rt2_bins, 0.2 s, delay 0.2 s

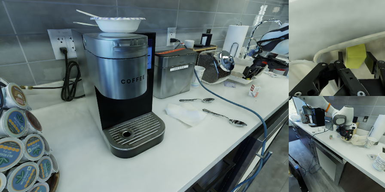R 700 -430 23, 31 -1 -95, 24 97 7, 44. Camera 347 617 367, 73 -48 -49, -55 -84 1

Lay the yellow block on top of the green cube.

0 128 128 128 128 128 128 243
